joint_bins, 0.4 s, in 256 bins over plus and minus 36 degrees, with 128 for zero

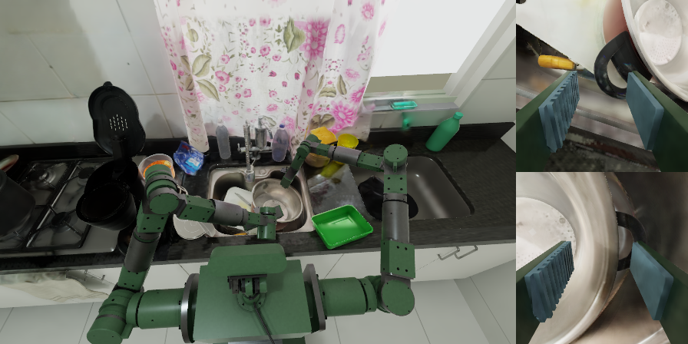R joints 18 75 -28 -72 112 63 -6, 574 -191 167, 16 14 -98, 83 -56 5, 46. L joints -66 117 25 -101 -138 50 -115, 330 -33 221, 33 9 -94, 32 -95 2, 39. Camera -118 -23 1122, 63 -2 -78, -5 -100 -2

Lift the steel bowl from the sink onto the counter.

122 130 126 130 125 123 129 126 145 128 131 126 149 127 113 90
